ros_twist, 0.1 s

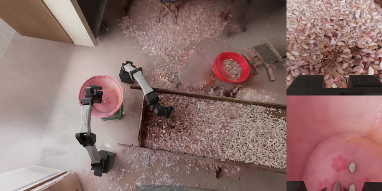R -138 61 299, 1 48 -88, 100 1 2, 31. L 426 45 355, 71 -17 -68, -26 -96 -3, 8. Camera 299 -158 1476, -6 28 -96, 98 22 0

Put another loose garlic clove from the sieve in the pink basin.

right_twist: {linear: {x: 0.000, y: 0.000, z: 0.000}, angular: {x: 0.00, y: 0.00, z: 0.00}}
right_gripper: {position: 0.031}
left_twist: {linear: {x: -0.011, y: 0.007, z: 0.022}, angular: {x: 0.00, y: 0.00, z: 0.00}}
left_gripper: {position: 0.002}
